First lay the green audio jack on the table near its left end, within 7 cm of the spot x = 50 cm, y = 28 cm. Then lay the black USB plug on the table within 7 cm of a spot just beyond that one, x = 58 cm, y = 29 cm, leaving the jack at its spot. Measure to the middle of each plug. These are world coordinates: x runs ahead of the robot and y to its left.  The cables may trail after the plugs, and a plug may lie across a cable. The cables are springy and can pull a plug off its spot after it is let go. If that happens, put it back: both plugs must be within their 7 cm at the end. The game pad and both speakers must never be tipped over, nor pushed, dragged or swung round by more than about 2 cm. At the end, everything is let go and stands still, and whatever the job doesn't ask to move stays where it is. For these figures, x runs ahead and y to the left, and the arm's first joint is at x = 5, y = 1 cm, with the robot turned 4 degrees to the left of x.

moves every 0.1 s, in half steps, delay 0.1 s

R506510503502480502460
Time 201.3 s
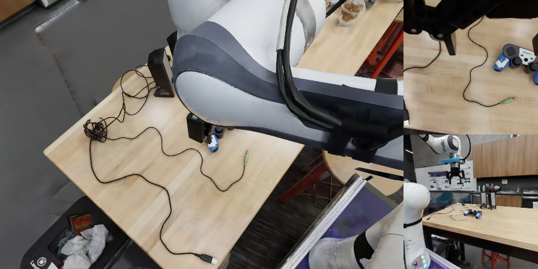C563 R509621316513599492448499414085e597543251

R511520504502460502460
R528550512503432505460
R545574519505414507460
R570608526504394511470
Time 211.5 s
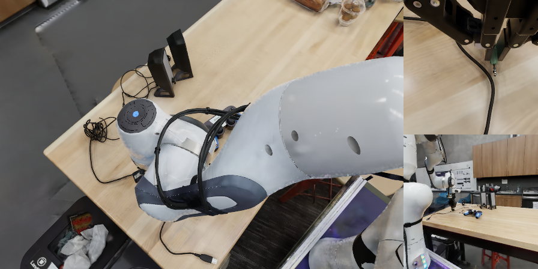C563 R473683308501600500410501456012e562550271

R500500500500500500507
R500488500
R500476500
R503444494
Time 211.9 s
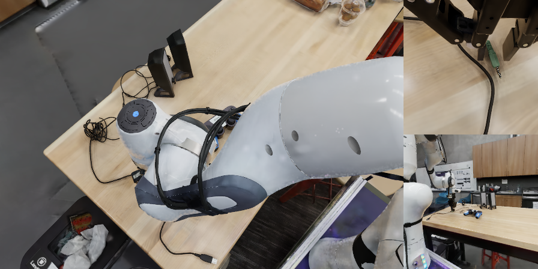C563 R473683308501600500410501456024e563550271

R506416491
R516410469500496502500
R528414449
R549446414500484502500
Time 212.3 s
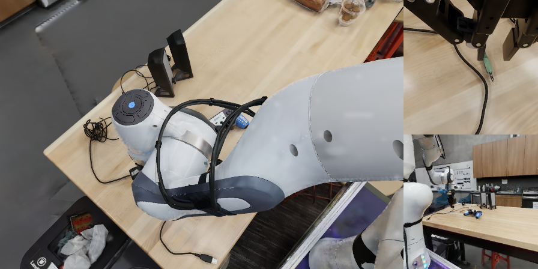C563 R474673307502600501410502456024e569548268

R569478389498474502500
R589504360498460502516
R601514347495450503516
R603516347495442505513
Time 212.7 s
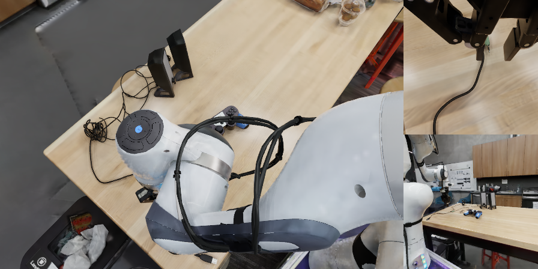C563 R482669292504600501417504444031e579544261

R598514356496438507500
R585510376496436509500
R575510390496434511500
R558506413496438511500
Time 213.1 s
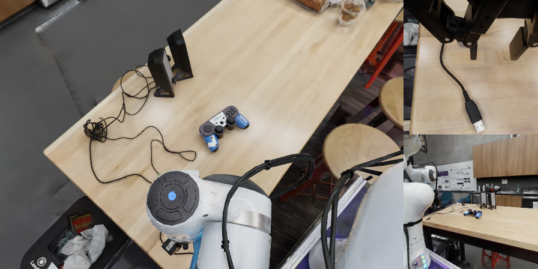C563 R497671270505600501437504422040e593543254

R544506429496440511500
R528504449496448509500
R516502462494456509500
R503502476494470509500
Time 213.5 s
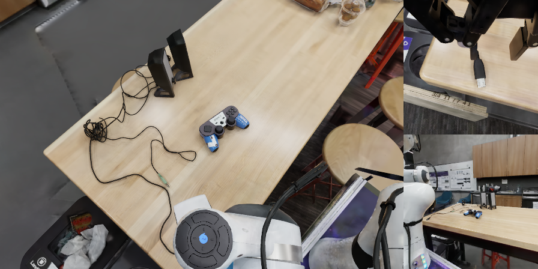C563 R505672260504600502461504408040e602544252

R495500485494482509500
R492500490494490509500
R489500492494494509500
R489500492494496509500
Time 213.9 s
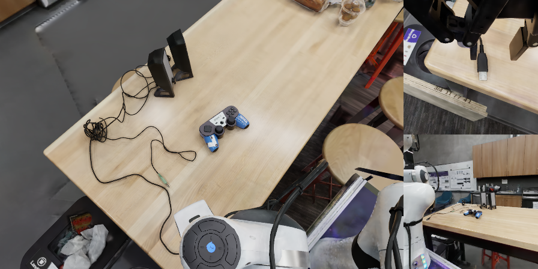C563 R506672259504600503469504405040e604544251

R489500492494496509500
R491500494495496505500
R494500497
hold
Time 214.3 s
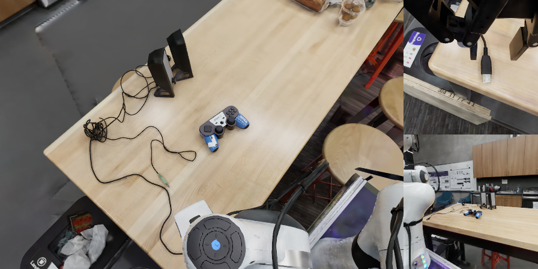C563 R505672258501600501471501404040e605544252

hold
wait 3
R500510500
R500518500
R500540500
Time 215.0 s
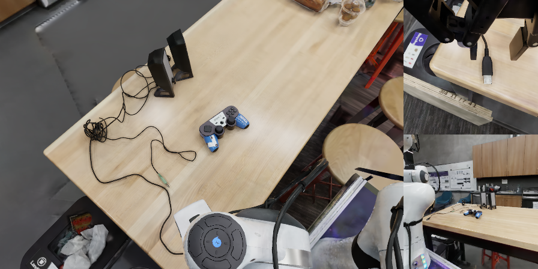C563 R505672258500600500472500404040e605544252

R498558498
R498566498
R497566495
R495552495
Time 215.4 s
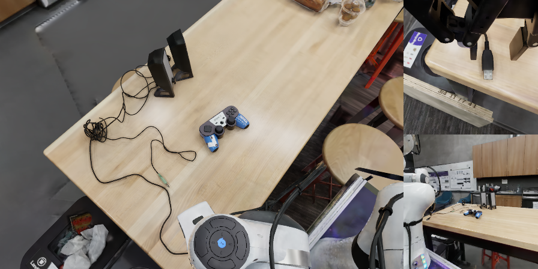C563 R505678258499600500471500404040e601544252

R493540496
R493526496
R493518496
R494512499
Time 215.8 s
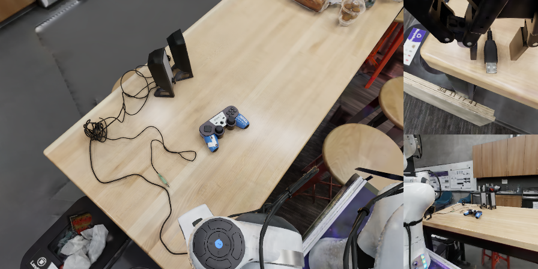C563 R505683258500600500471499404040e596543253

R494508499
R494508499
R494508499
R494508499502500498460
R494506501502500498460
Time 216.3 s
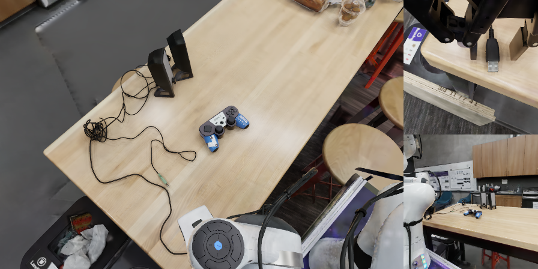C563 R505684257500600500472500404038e595543253

R493504503502502500463
R493500505500502500473
R495498503500502500483
R497498504500502500485
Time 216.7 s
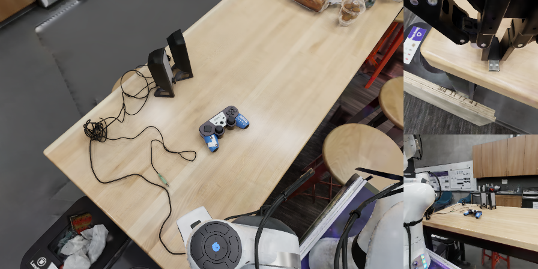C563 R505685257500600500472500404015e593543253

R500500502502500500485
R502500500502500500485
hold
hold
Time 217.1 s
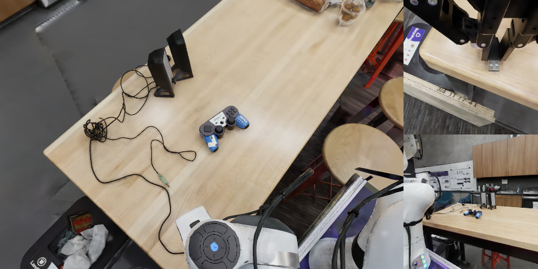C563 R504685258500600500472500404015e593543253

hold
R502488500
R502478500
R497448504500492500490
R495418507500484500490
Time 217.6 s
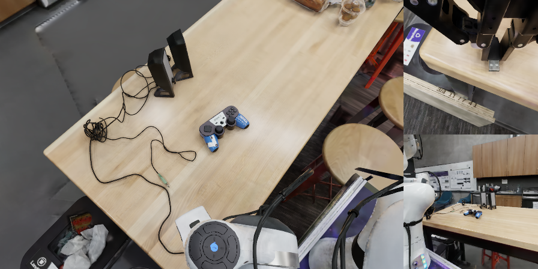C563 R504684258500600500472500404015e593543253

R473410531500472498490
R455412554498462500490
R428436586498452498490
R405460608497446495490
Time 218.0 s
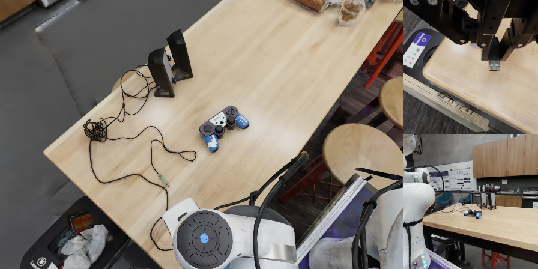C563 R498674262498600502483501401015e597543254

R391482621497440493490
R379500627498436491490
R375510626498432491490
R373514626498428491490
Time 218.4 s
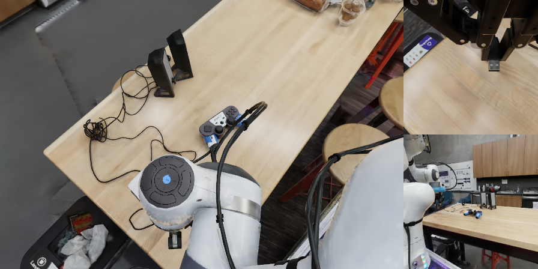C563 R483668279496600502510502401015e586544258

R379516619498426491490
R386514614498424491490
R394512604498426491490
R402510595497426493490
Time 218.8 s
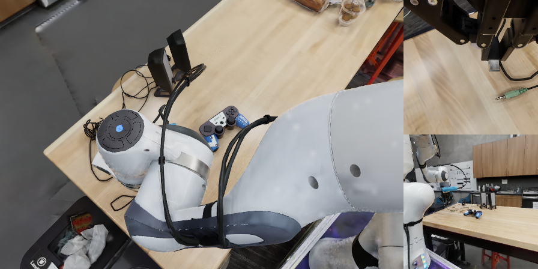C563 R467670297497600502543503410015e568547265

R410508584497428493490
R418508576497432495490
R431518562497436495490
R443530550495440495490
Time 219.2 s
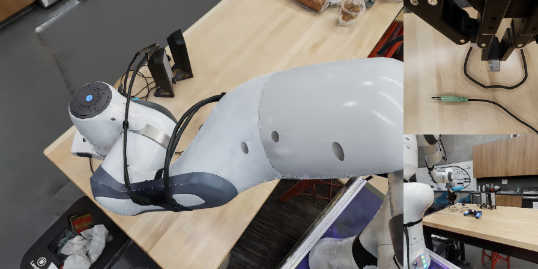C563 R455672311498600502570503429015e556553271

R459538531495448495490
R470544517495452495490
R481536504496466497490
R486528499496474497490
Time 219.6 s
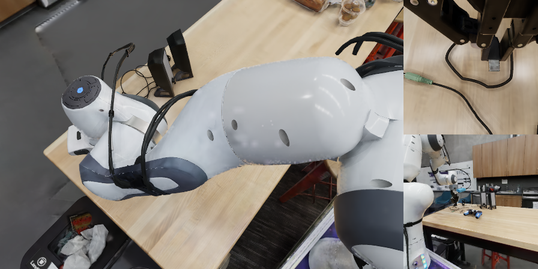C563 R450678317500600501585501447015e549558275

R490520498498484500490
R490516498498488502490
R490512500498492502490
R490510500498492502490
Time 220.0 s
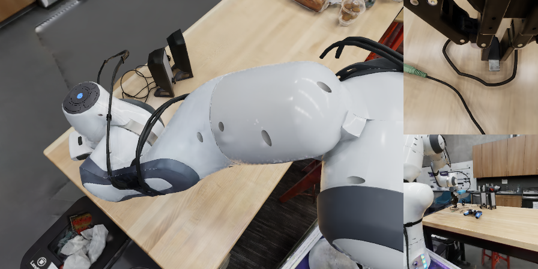C563 R449682316501600501588499452015e546561276

R490504500499492504490
R490500500499492504490
R492498500499494504490
R494496499498494502490
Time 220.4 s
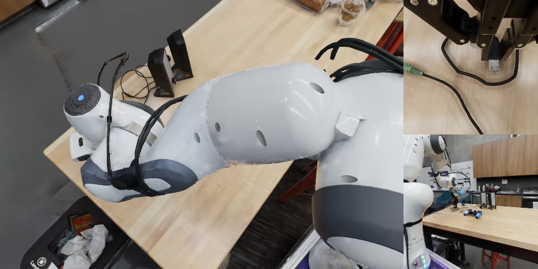C563 R449684317501600501588499452015e545561277

R494496499498494502490
R494496499498494502490
R494496497
R496498497
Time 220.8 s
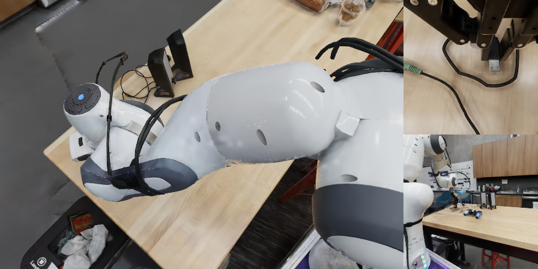C563 R449683317500600501589500454015e545561277

R498500498
hold
hold
hold
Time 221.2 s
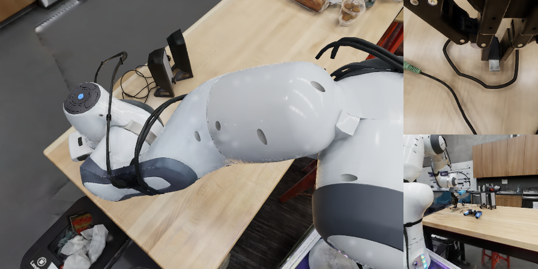C563 R448683317500600501589500455015e545561277

hold
hold
hold
hold
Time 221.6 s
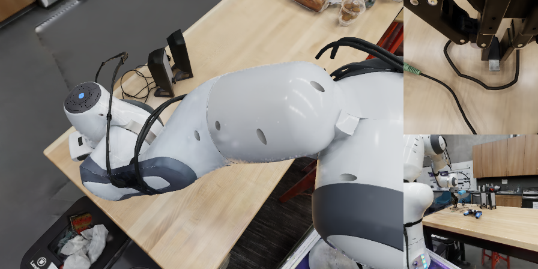C563 R448683317500600500589500455015e545561277

R500498498500500500517
R500498498500500500517
R500498498500500500517
R500496498500500500509
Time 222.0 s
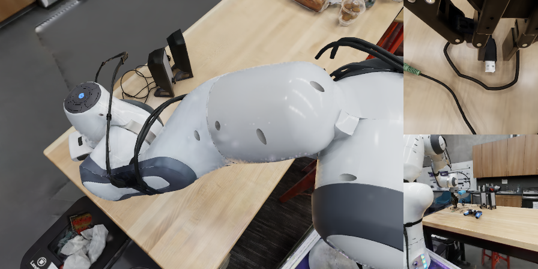C563 R448683317500600500589500455027e545561277

R500488498
R502478498
R505450497
R509424496
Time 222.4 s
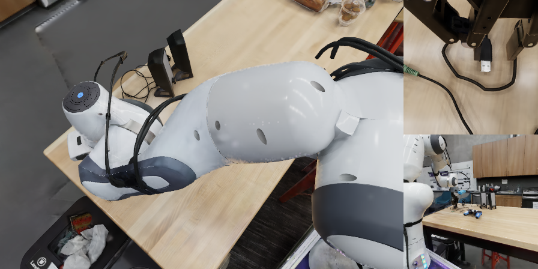C563 R447682317499600500589501455032e546561277

R514404491
R521392486
R526402483
R528418483
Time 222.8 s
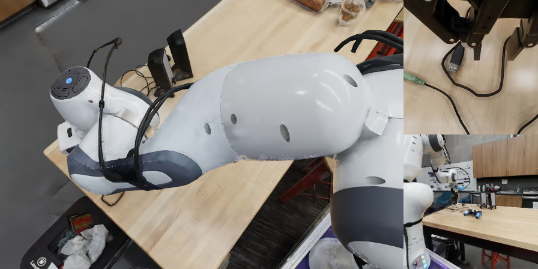C563 R447671316499600500589501455032e549558276

R527442485
R525462489
R522478490
R520488492
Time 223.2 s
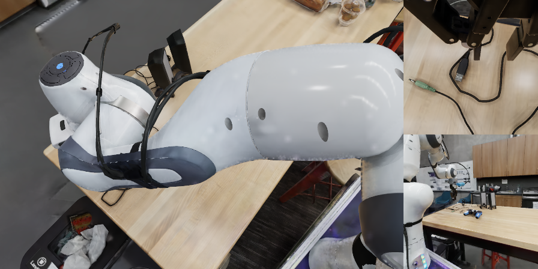C563 R448663315499600500590501456032e553555274

R520492492
R520494494
R518492493
R518492493
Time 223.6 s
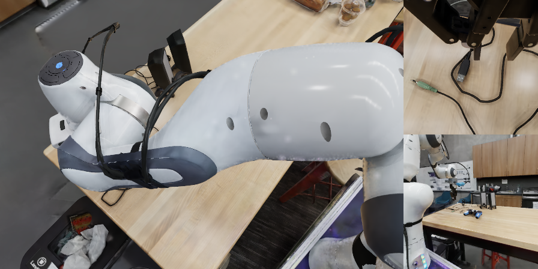C563 R448662315499600500590501456032e553555273

R515494495
R511496496
R507500497
hold
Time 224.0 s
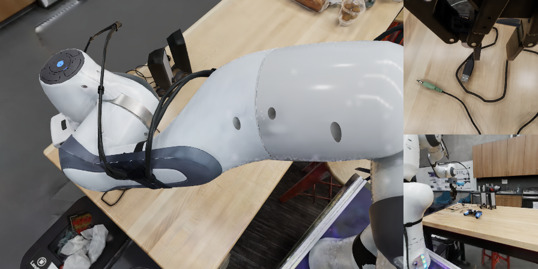C563 R450661314500600500590500455032e555554273

hold
hold
R497502504
R497500504
